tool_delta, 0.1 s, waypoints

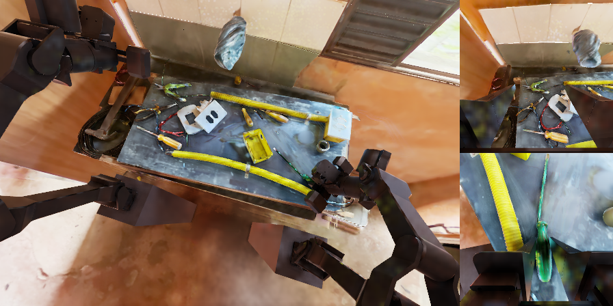R 278 627 121, -30 91 28, 68 0 73, 19. L -258 372 403, 21 65 73, 96 1 -28, 86. Camera 645, 0 94 34, 100 0 0

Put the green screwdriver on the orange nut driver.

R506504491500500499481 L500500500500500500499
